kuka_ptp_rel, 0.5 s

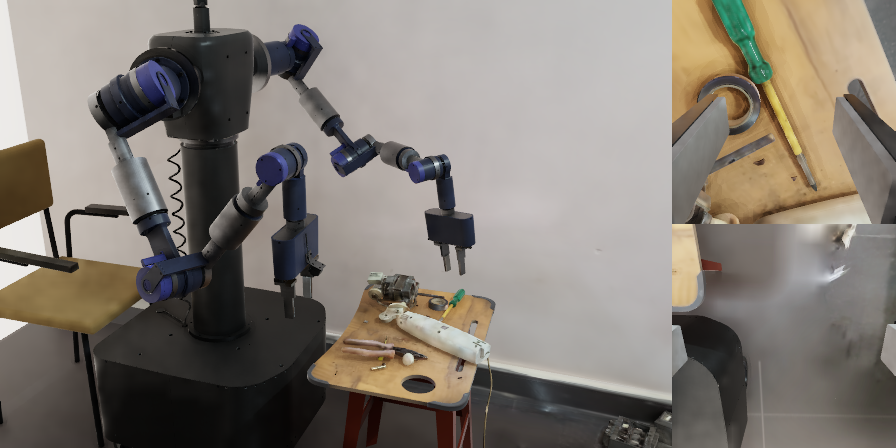R joints 119 -68 -67 -106 14 139 -4, 420 -473 287, 2 1 -100, 2 -100 -1, 89. L joints 38 95 -55 -46 -18 86 -105, 627 172 129, 16 2 -99, 86 -49 13, 46. Camera 947 -1673 937, -33 88 -34, 94 35 0

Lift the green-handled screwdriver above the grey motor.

L: PTP_REL {A1 -3.61, A2 0.20, A3 -6.15, A4 14.07, A5 -2.72, A6 -4.23, A7 -12.27}
L: GRIP(41.8)
